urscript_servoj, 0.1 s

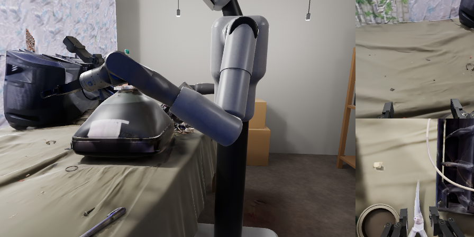R joints -26 30 6 -118 46 48 -27, 389 -366 49, 67 -15 -72, -16 -99 6, 27. L joints -10 27 -14 -107 -21 47 -27, 566 320 281, 92 -28 -27, -29 -96 2, 72. Camera 102 1006 359, 12 -97 -21, -99 -12 0
servoj([-0.4465, 0.5157, 0.1081, -2.0592, 0.8013, 0.8307, -0.4713]) # right
rq_move(159) # right
servoj([-0.1680, 0.4750, -0.2519, -1.8710, -0.3596, 0.8152, -0.4664]) # left
rq_move(0) # left

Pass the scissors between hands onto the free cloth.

servoj([-0.4520, 0.5209, 0.0949, -2.0373, 0.7880, 0.8012, -0.4558]) # right
rq_move(164) # right
